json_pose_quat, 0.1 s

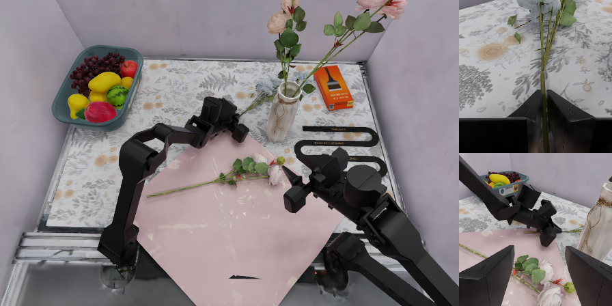R 189 -146 245, 71 61 -35, 65 -76 0, 45. L 487 -15 12, 64 -60 -48, -69 -73 0, 3. Camera -94 11 845, 46 0 -89, 3 -100 1
{"right": {"position": [0.189, -0.146, 0.245], "rotation": [0.198, -0.769, -0.286, -0.537], "gripper": 0.045}, "left": {"position": [0.487, -0.015, 0.012], "rotation": [0.189, 0.799, -0.318, 0.475], "gripper": 0.003}}

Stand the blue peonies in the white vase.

{"right": {"rotation": [0.198, -0.769, -0.286, -0.536]}, "left": {"position": [0.486, -0.015, 0.020], "rotation": [0.190, 0.797, -0.322, 0.475], "gripper": 0.000}}
